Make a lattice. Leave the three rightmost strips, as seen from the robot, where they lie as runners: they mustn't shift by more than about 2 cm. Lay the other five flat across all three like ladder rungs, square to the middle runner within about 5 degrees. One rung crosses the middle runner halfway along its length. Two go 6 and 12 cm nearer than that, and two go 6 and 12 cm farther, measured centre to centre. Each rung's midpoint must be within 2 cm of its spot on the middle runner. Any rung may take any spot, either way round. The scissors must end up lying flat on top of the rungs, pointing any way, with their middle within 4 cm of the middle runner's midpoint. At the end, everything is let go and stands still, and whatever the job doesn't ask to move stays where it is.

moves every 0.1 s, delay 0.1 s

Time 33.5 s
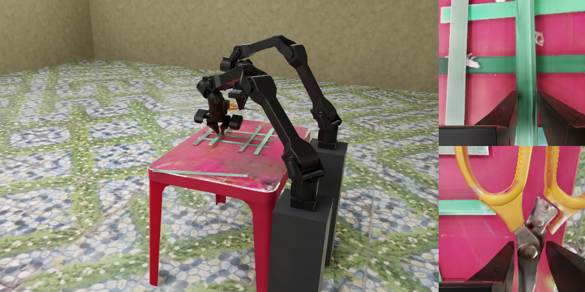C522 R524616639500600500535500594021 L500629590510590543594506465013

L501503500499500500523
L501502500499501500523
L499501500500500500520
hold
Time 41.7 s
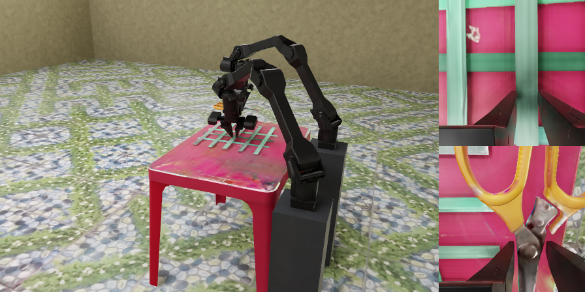C522 R524616639500600500535500594021 L514629585511594533594501465014

L501501500500500500519
hold
hold
hold
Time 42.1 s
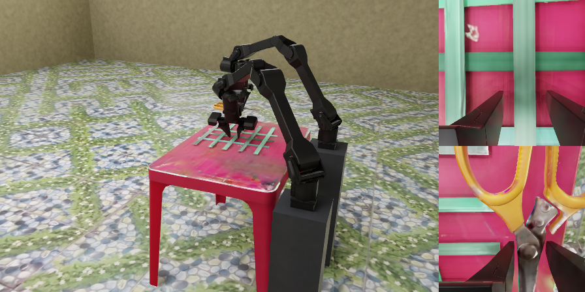C522 R524616639500600500535500594021 L514630585511594532594501465034

hold
L500496501
L500491501
R500500497 L499482499
R500500495 L500475497
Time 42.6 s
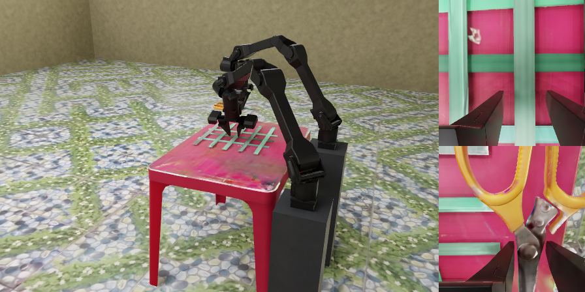C522 R524616638500600500535500594021 L514628585511594533594501465034

R499501480 L497469487500496499500
R498500469 L495466478500493499500
R496500453499500501490 L491464464501488499500
R496500444 L490464453502485499500
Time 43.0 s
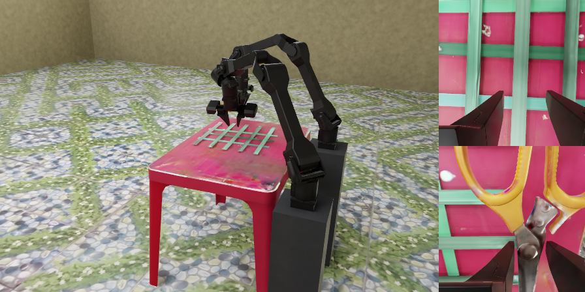C522 R524616629500600501535499594021 L513615579510594534596500472034

R496501438 L487468445502482499500
R495501436 L487471443502481500500
R496506442499500500490 L487480441502481500500
R496510447 L487486441502481499500
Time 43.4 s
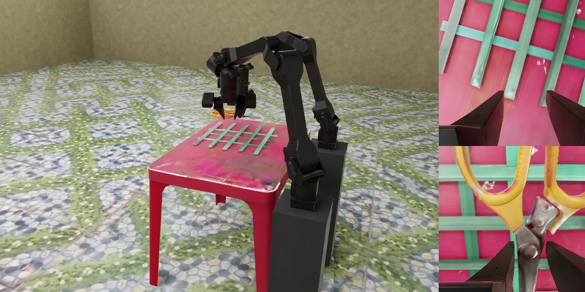C522 R522616605500600500535500594021 L508601558501593538600500496034

R498519463 L488494443502481499500
R499525475 L488499444502482500500
R500527489 L490501454502485500500
R500526496 L492501463501488500500
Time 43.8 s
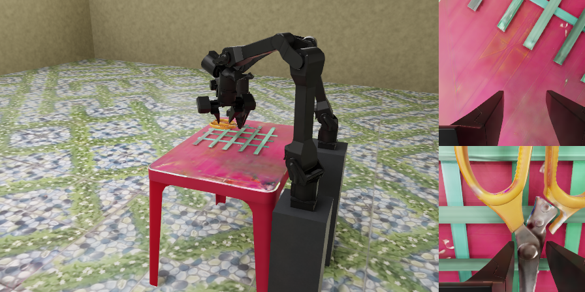C522 R521623591500600500535500594021 L502599535491591539598500522034

R500519500 L496500478501493500500
R501512500 L498500489501496500500
R500505500499500500522 L499500497
R500502500500500500522
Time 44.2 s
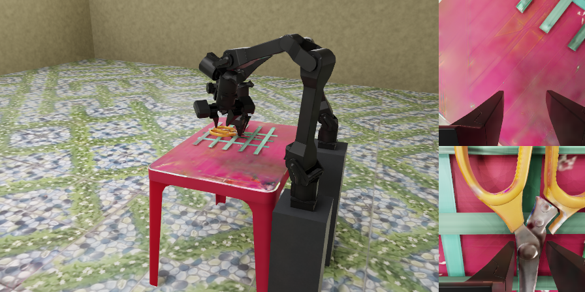C522 R521630591500600500535500594022 L501598527487591540595500531034

R500501500500500500520
hold
hold
hold
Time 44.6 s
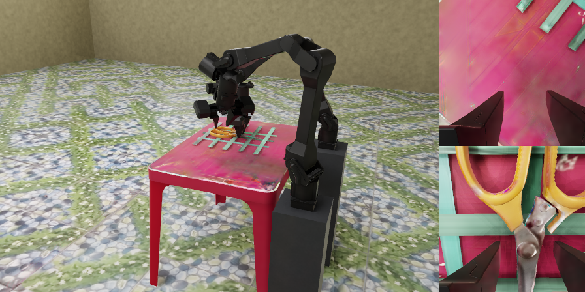C522 R521630591500600500535500594042 L501598527487591540595500531034

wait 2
R500496500
R500491501
R500481500
R500475500
